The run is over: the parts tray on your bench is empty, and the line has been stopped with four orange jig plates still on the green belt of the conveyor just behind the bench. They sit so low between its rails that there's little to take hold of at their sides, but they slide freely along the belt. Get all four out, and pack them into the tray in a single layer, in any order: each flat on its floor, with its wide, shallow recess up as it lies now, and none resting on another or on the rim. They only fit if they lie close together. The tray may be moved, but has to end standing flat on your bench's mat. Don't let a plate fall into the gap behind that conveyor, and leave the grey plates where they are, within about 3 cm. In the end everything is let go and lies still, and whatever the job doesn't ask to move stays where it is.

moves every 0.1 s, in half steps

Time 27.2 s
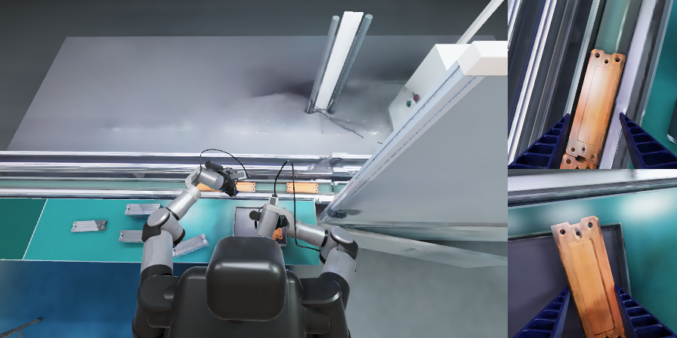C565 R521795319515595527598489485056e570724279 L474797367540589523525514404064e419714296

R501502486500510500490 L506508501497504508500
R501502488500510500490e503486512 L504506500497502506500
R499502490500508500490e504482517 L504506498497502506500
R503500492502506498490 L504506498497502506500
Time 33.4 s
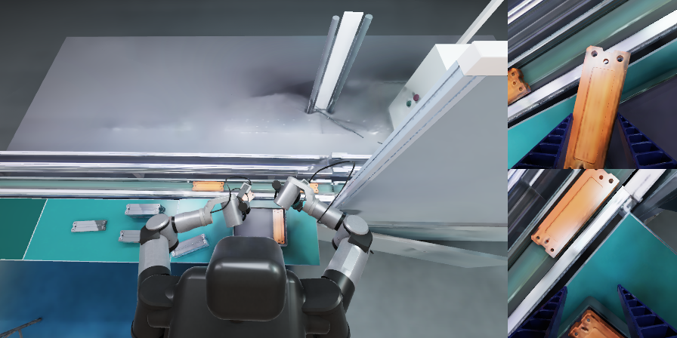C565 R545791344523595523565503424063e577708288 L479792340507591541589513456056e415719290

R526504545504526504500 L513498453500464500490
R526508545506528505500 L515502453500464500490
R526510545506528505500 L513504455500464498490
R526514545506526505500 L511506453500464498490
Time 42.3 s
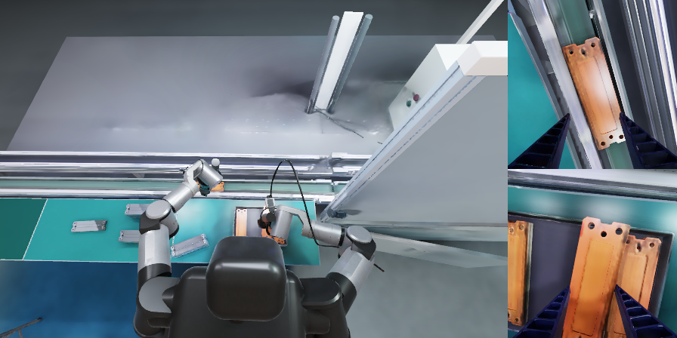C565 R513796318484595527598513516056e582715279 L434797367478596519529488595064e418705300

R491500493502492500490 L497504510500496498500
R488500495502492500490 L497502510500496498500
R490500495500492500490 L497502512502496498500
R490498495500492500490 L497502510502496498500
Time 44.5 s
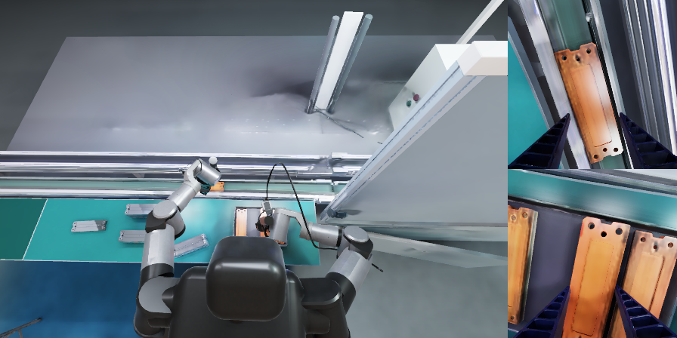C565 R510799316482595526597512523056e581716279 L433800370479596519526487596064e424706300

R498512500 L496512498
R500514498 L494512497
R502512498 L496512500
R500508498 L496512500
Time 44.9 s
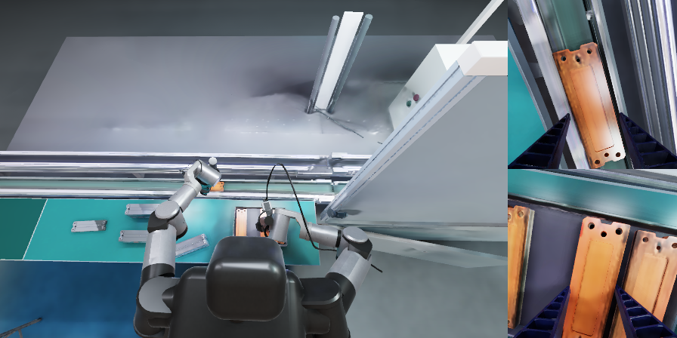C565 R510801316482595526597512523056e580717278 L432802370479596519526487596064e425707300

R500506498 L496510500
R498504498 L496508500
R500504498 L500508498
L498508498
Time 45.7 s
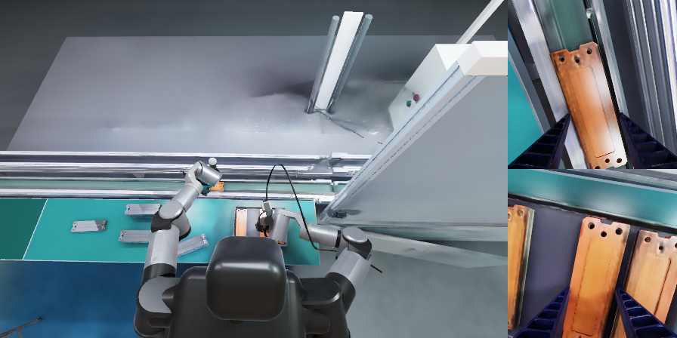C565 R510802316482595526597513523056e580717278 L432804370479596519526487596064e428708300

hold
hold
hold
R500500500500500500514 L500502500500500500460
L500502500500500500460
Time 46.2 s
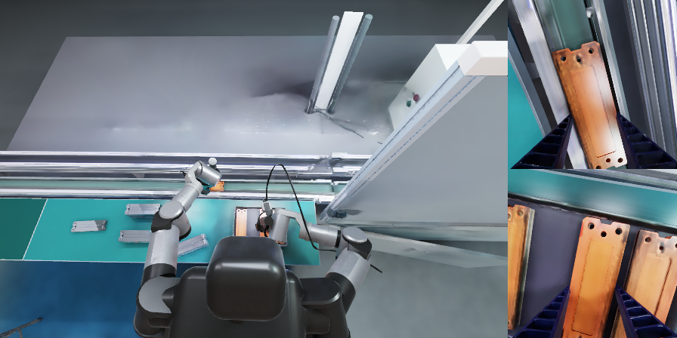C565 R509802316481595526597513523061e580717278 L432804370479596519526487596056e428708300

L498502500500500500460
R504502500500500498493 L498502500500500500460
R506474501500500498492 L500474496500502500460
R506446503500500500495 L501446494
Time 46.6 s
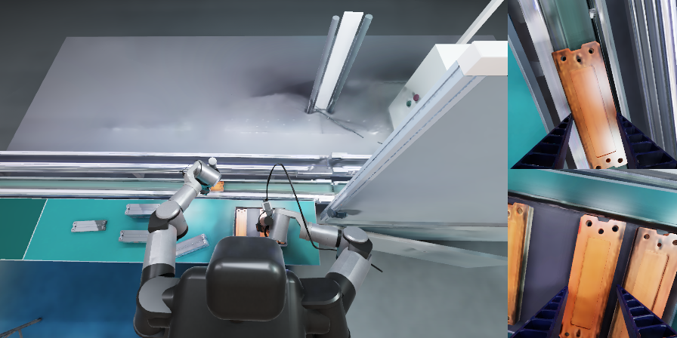C565 R511799316483595525597512523060e581716279 L432801369479596518525488596056e424707300

R516436520 L516450486502514502490
R533444530 L537470474502526500490
R537456530 L539484470500526500490
R535458530 L533488471500526500490
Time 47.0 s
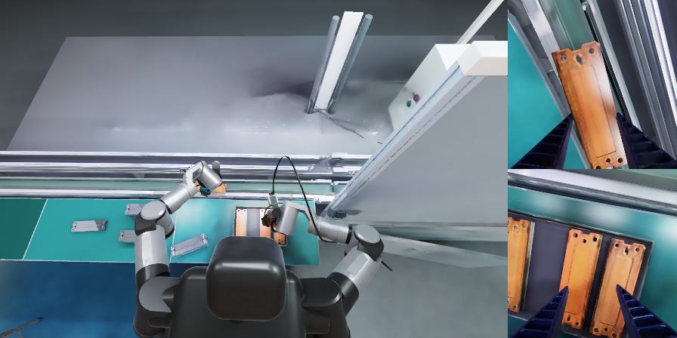C565 R518789320482595525597512523060e587709279 L438795364482596522539487591056e414704299

R541456532 L537490470500528500490
R543458535 L534494467500526500490
R541460534e523476488 L535494469500526500490
R545458535e524476486 L535494469500528502490
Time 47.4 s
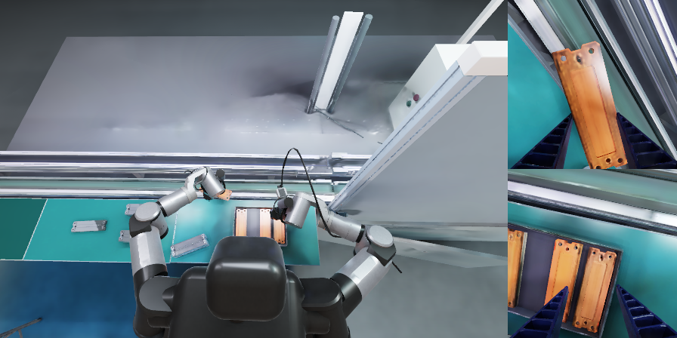C565 R527781326482595525596512523060e593702277 L446793358486596524555487582056e409704297

R545462533 L537494470500528502490
R547462533 L535494469500528500490
R547458535 L536494467500528500490e489510491
R544458537 L535494469500526500490e493510493
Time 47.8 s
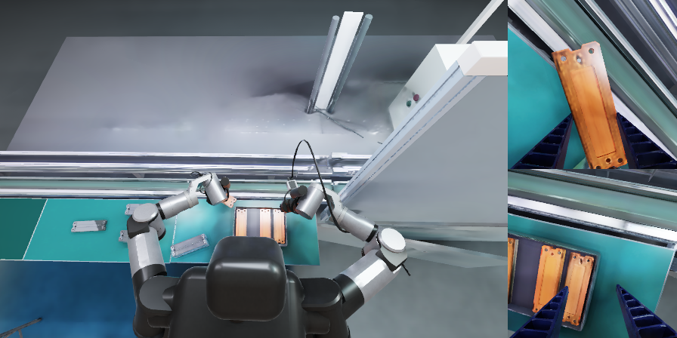C565 R538774332482595525597512523060e597696275 L453792351491596526571488570056e407704297

R543460535 L539494470500526498490
R545458535 L539494470502528500490
R545460535 L535498471502526500490
R545460535 L535498469500526500490
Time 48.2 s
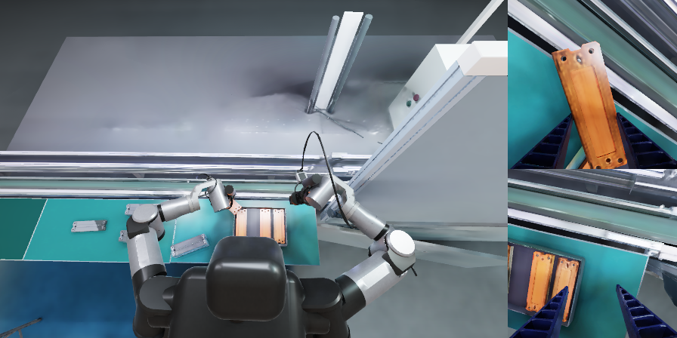C565 R547766338482595525596513523060e600690274 L461792345496596528582487555056e407705296

R547458535 L537498470500528500490
R545458535 L537498472500526500490
R524476523 L546498467500530500490
R505490509 L554500459502538500490
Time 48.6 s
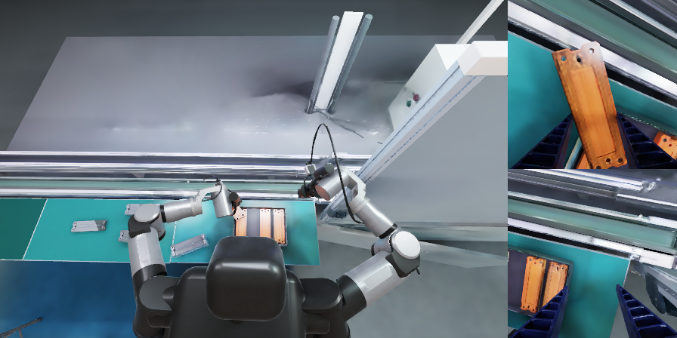C565 R555761343482595526597512522060e601687274 L469792337502596527592488537056e408705296

R496496502 L559502454502540498490
R496496502 L557504454500540498490e514518497
R496498502 L557506454500540500490e518518498
R496496502 L557508452500538500490
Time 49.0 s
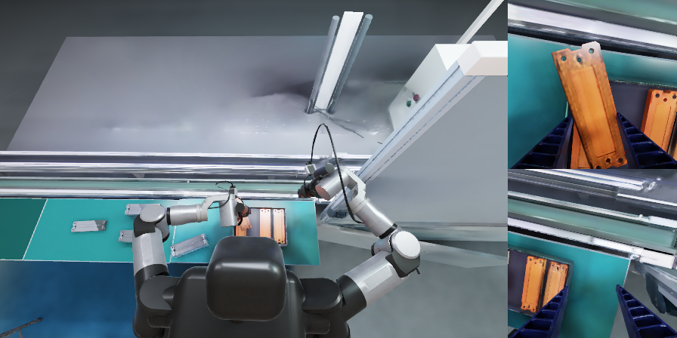C565 R554761343482595526597512523060e600687274 L480793327510596525599487509056e411708296

R496498502 L551506457500536500490
Re498510500 L544504466500530498490
L537502474502524498490
L522502484502514500490
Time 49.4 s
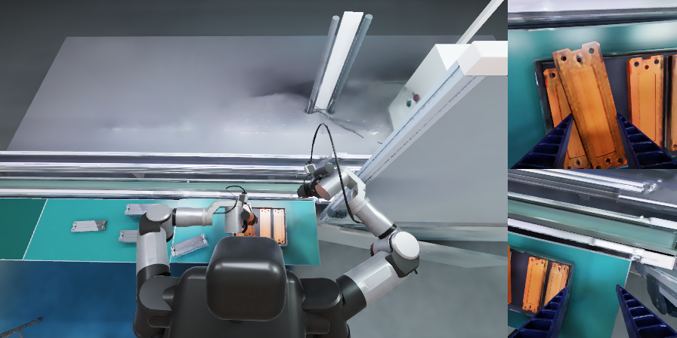C565 R554760343481595526597513523060e600688274 L488794320515596523599487490056e415709297

L517500488500512500490
L517500490500514500490
L519502488500512500490
L515502491502508500490
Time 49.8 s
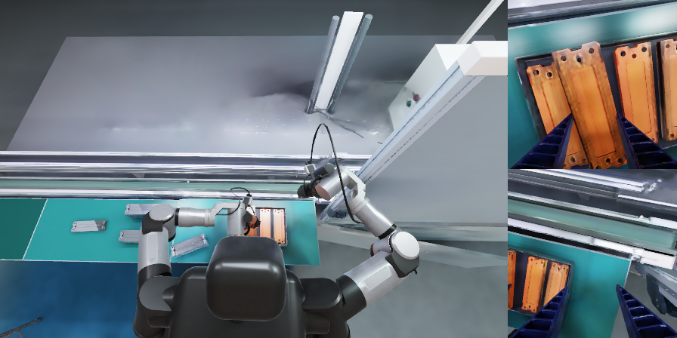C565 R554760343481595526597513523060e600688274 L491795317517596521597487482056e417709297

L511502493502508500490
L511500495500508500490
L513498495500508498490
L511500495500506498490
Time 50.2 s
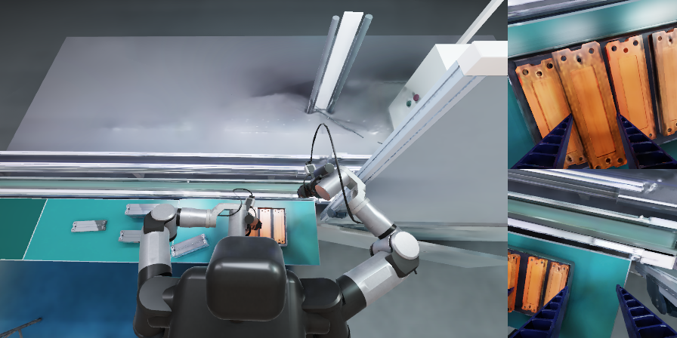C565 R554760343481595526597513523060e600688274 L493795316518596520596487477056e418709298

L509500495502506500490
L509500495
L506498499
L502498502
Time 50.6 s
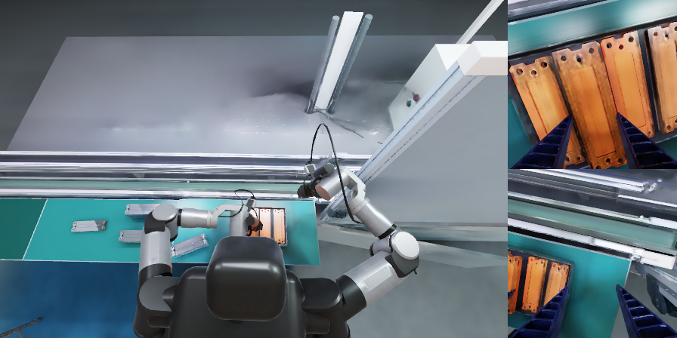C565 R554760343481595526597513523060e600688274 L494795315518596521596487475056e419710298

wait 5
L500506500
L500512500
L498512498
L498514498
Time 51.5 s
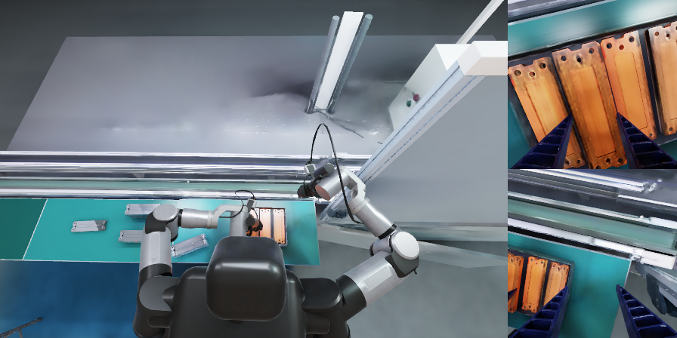C565 R554760343481595526597513523060e600688274 L494797315519596521596487474056e419710297

L498516500
L498514500
L498514500
L500514500
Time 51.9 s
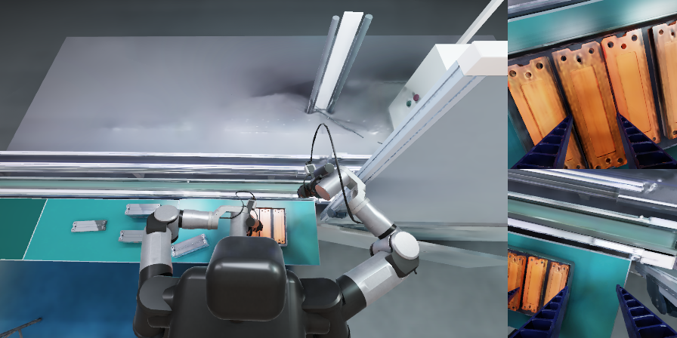C565 R554760343481595526597513523060e600688274 L495799315519596521596487474056e420711297

L498512500
L498510500
L498510500
L498510500
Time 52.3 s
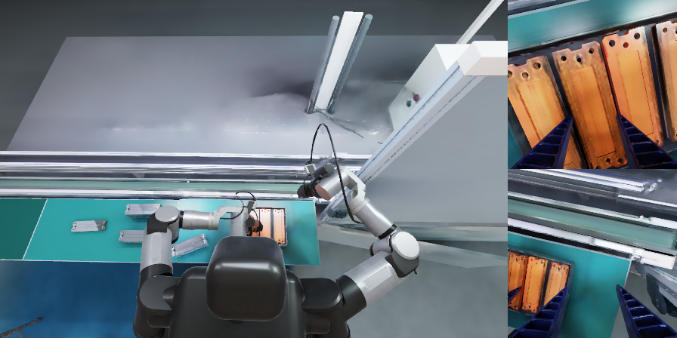C565 R554760343481595526597513523060e600688274 L495800315519596521596487474056e420712297

L498510500
L500500500
L500500500
hold
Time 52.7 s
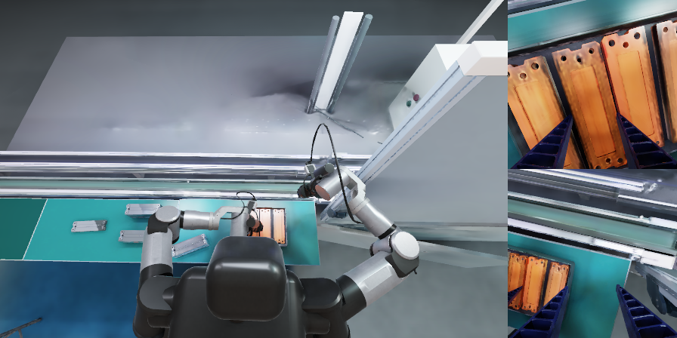C565 R554760343481595526597513523060e600688274 L495801315519596521596487474056e420712297

hold
hold
hold
L500500502500500498514
L500500500
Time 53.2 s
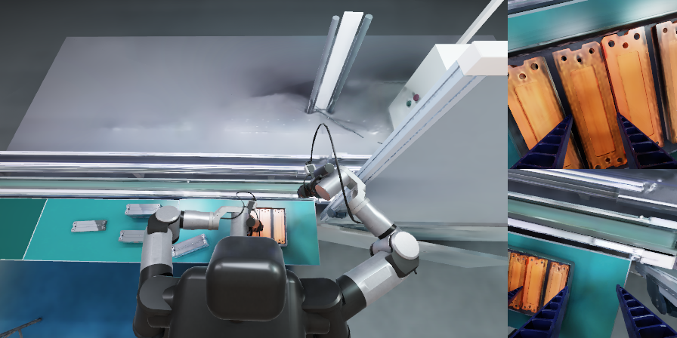C565 R554760343481595526597513523060e600688274 L495801315519596521596486474062e420712297

hold
L496504498500500502492
L492472499500500502491
L492442501500500500494
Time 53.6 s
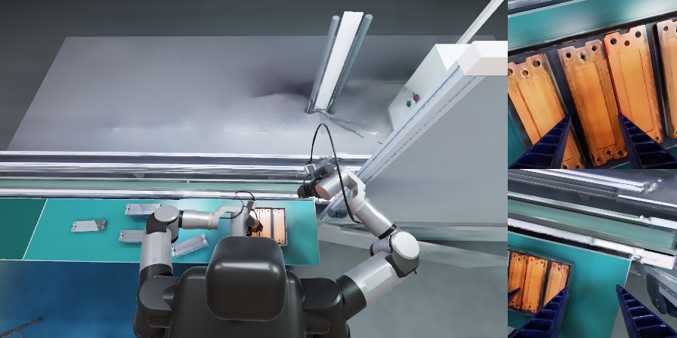C565 R554760343481595526597513523060e600688274 L494797315518596521596487475060e418710297

L468424521
L436426532
L417430540
L422432538e423456482
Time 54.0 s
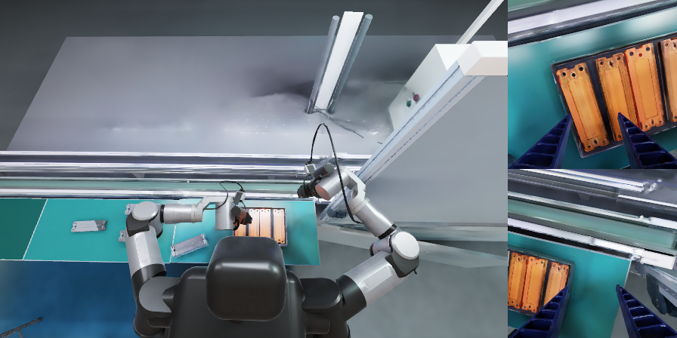C565 R554760343481595526597513523060e600688274 L480783321518596521596487474060e405700297

L422434538e428460476
L420436536
L418436538
L419434540
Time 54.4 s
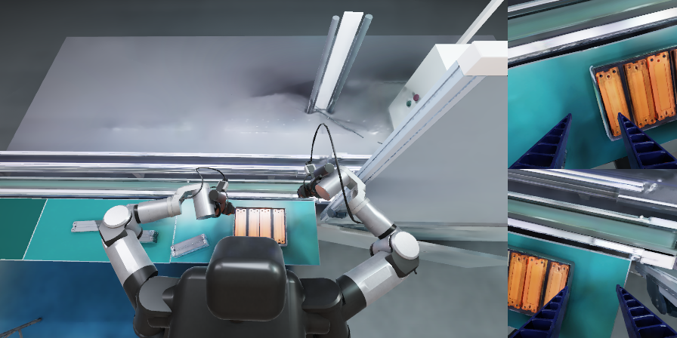C565 R554760343481595526597513523060e600688274 L462771328519596520596487474060e392691292

L455460526
L491486511
L504498500
hold
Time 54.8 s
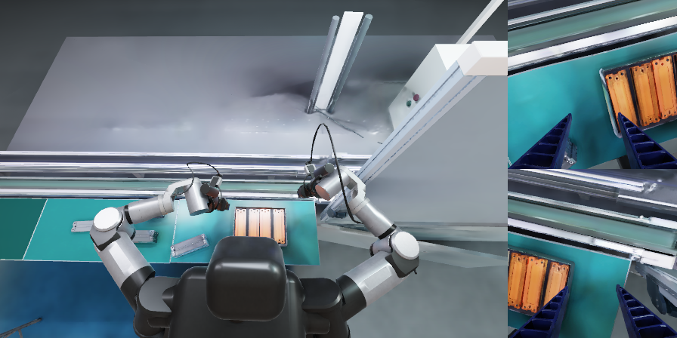C565 R554760343481595526597513523060e600688274 L458767330519596521596487475060e388688290

hold
hold
hold
hold
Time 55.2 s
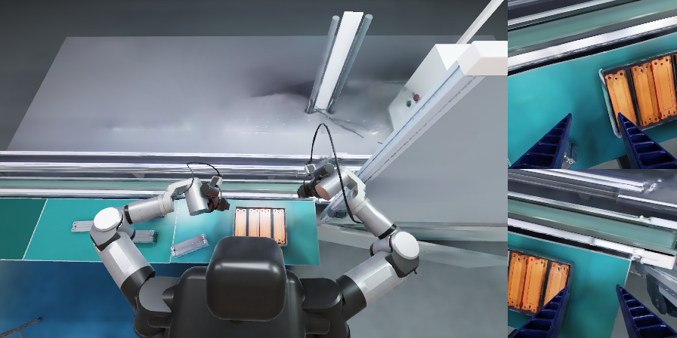C565 R554760343481595526597513523060e600688274 L459767330519596521596487474060e388688290

hold
hold
hold
hold
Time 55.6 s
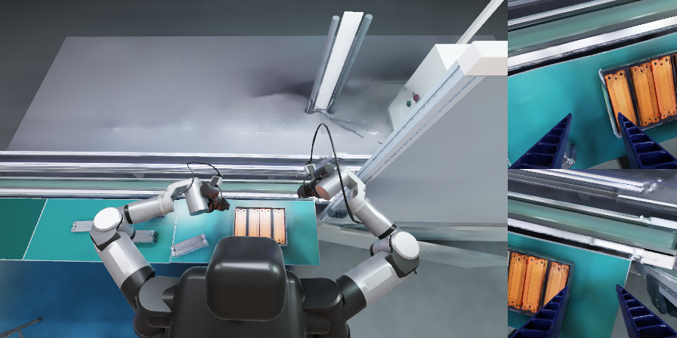C565 R554760343481595526597513523060e600688274 L459767331519596521596487474060e388688290

hold
hold
hold
hold
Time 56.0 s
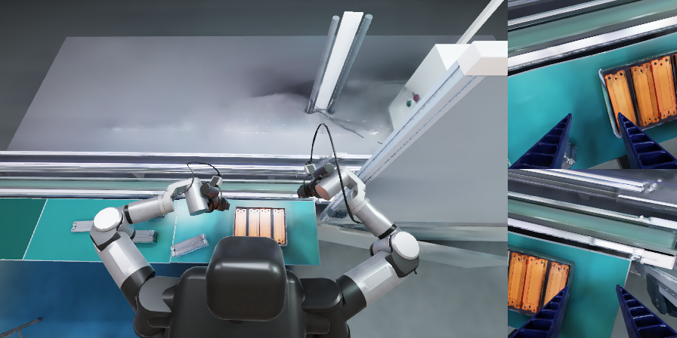C565 R554760343481595526597513523060e600688274 L459767331519596521596487474060e388688290

done
